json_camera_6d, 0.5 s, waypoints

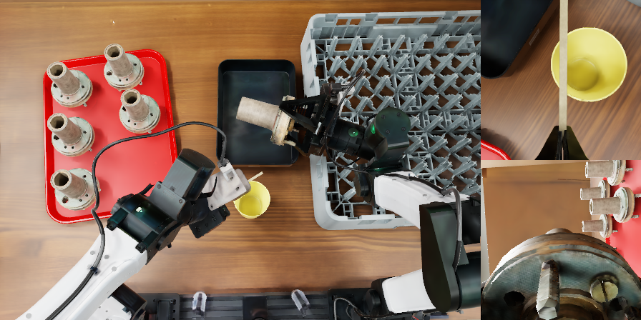R 81 -78 754, -94 -31 11, 0 33 94, 93. L -42 76 782, 41 -2 91, 52 83 -21, 4. Camera 909, 0 -30 -95
{"right": {"position": [0.081, -0.078, 0.754], "rotation": [0.330, -0.892, 0.310, 0.003, 0.330, 0.944], "gripper": 0.093}, "left": {"position": [-0.042, 0.076, 0.782], "rotation": [0.752, -0.559, -0.349, 0.519, 0.829, -0.210], "gripper": 0.004}}

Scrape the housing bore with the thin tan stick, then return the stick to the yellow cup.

{"right": {"position": [0.082, -0.078, 0.754], "rotation": [0.332, -0.890, 0.314, 0.004, 0.334, 0.943], "gripper": 0.052}, "left": {"position": [-0.026, 0.098, 0.790], "rotation": [0.668, -0.680, -0.303, 0.644, 0.732, -0.221], "gripper": 0.000}}
